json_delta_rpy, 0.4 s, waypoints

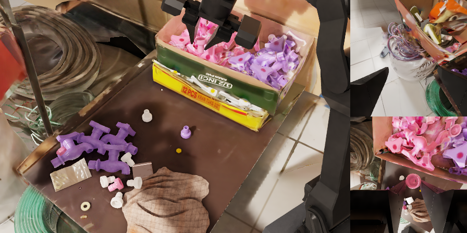R 397 -284 219, 25 13 -96, -73 -63 -27, 26. L 352 308 297, 78 -1 -63, 0 -100 2, 86. Camera -49 43 655, 54 -32 -78, -51 -86 0

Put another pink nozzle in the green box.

{"right": {"position": {"x": 44.3, "y": -106.5, "z": -17.7}, "rotation": {"roll": -7.9, "pitch": -1.9, "yaw": -4.6}, "grip": 0.29}, "left": {"position": {"x": 0.0, "y": 0.1, "z": 0.1}, "rotation": {"roll": 0.1, "pitch": 0.0, "yaw": 0.0}}}
